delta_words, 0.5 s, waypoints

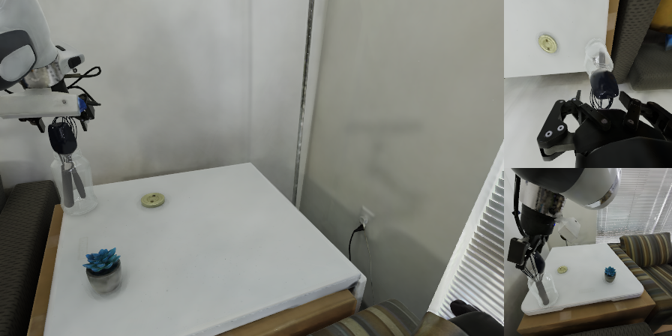R -445 272 715, -15 87 47, -96 -1 -29, 87. Camera 495, 2 45 90, 100 -5 0

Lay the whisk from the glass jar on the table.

R left 4 down 4 away 6 tipaway 0
